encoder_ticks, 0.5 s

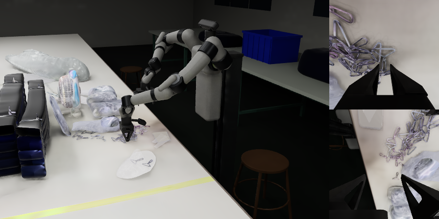R joints -53 74 -74 -141 -6 59 -57, 306 -189 152, 0 -1 -100, 100 -3 0, 89. L joints -47 1 -57 -49 -67 -50 -59, 468 -20 15, 0 1 -100, 3 100 1, 27. Camera 857 1705 830, -31 -89 -34, -94 33 0
1445,2884,1207,448,1978,2714,1402,89,1515,2056,1398,1487,1288,1480,1382,27

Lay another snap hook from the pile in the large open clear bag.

1445,2884,1207,448,1978,2714,1402,89,1519,2038,1411,1511,1266,1466,1391,0
